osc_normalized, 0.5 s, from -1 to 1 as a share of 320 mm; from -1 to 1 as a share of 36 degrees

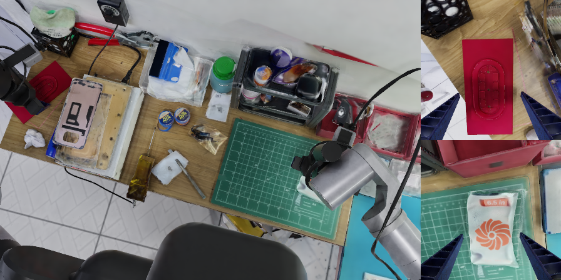R 354 -219 26, 24 -4 -97, -18 -98 0, 93. L 389 522 22, 26 -17 -95, -54 -84 0, 98. Camera 135 2 1082, 22 5 -97, 24 -97 0

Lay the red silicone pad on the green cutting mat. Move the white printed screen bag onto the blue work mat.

[0.001, 0.000, -0.015, 0.000, 0.000, 0.000, -0.77, 0.001, 0.001, -0.016, 0.000, 0.000, 0.000, -0.88]
